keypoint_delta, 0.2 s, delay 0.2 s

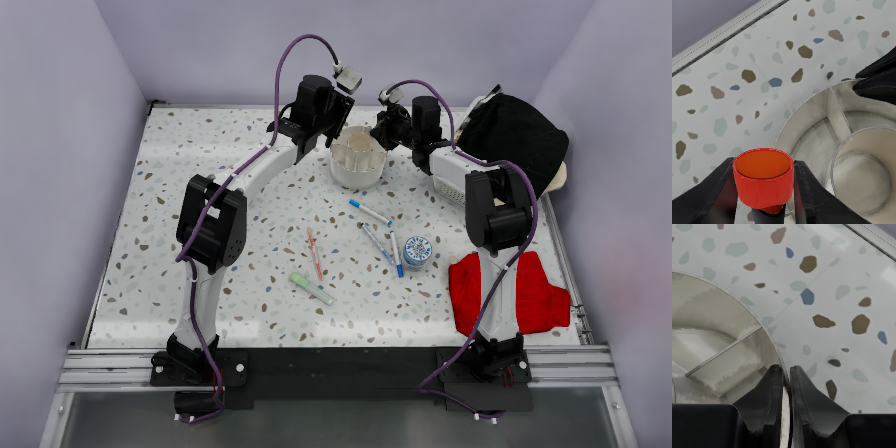R 123 849 734, -63 36 69, 73 -3 68, 6. L 26 765 705, 45 42 79, 83 13 -54, 26. Camera 945, 2 88 47, 100 -3 0

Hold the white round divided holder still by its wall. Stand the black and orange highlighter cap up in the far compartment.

R492502500498497499489498492 L509490514487455528528465499
